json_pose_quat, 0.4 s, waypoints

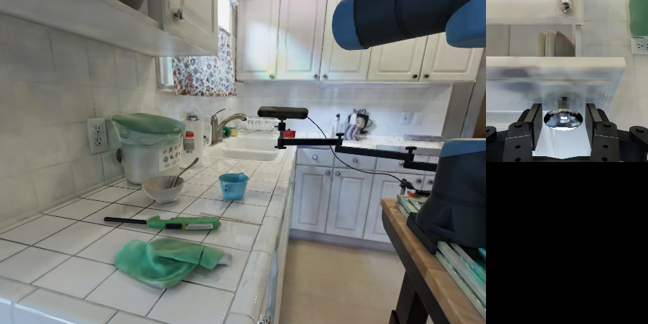R 446 256 520, 93 -37 0, 0 0 -100, 37. Camera 386 635 304, 23 -94 -25, -97 -24 2
{"arm": {"position": [0.446, 0.256, 0.520], "rotation": [0.395, -0.396, 0.585, -0.588], "gripper": 0.037}}

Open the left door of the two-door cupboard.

{"arm": {"position": [0.410, 0.271, 0.519], "rotation": [0.396, -0.397, 0.584, -0.587], "gripper": 0.085}}
